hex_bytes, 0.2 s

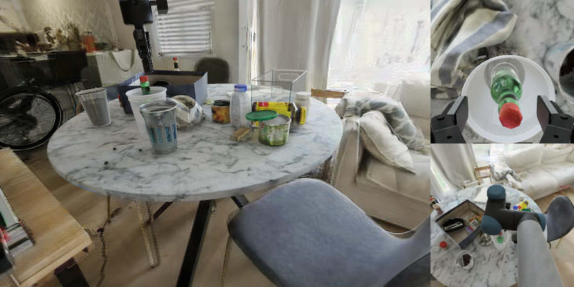R -193 71 629, 3 100 -1, 23 -2 -97, 61. Camera 273, -2 46 89, 100 5 0

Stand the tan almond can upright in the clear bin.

A486B68B27A58EC99A001
